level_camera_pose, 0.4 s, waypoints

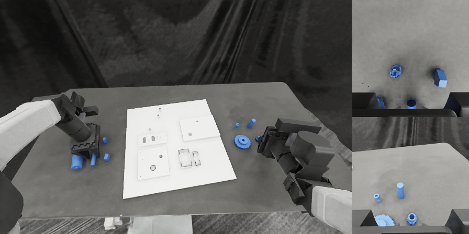R 315 489 258, 16 42 89, 99 0 -17, 36. L -322 528 223, -1 100 5, 98 0 17, 33. Camera 544, -2 79 61, 100 2 0
R579622315516542589599500483036 L419632306499600505598500517033

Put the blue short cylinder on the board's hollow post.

L420612304499600506598500517034
